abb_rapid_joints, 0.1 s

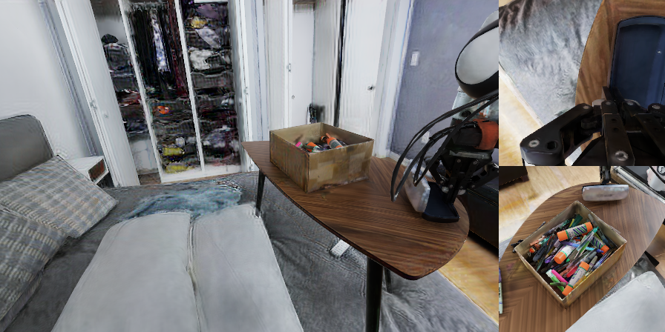R joints -12 -27 -1 -161 4 135 24, 353 -73 24, 2 3 -100, 62 79 4, 4. Camera 47 463 315, 88 -26 -40, -31 -95 -4
MoveAbsJ [-12.3,-27.0,-0.6,-160.5,4.1,135.3,23.9], vmax, fine, tool0;
g_MoveTo 4.3;

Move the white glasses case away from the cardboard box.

g_MoveTo 2.4;
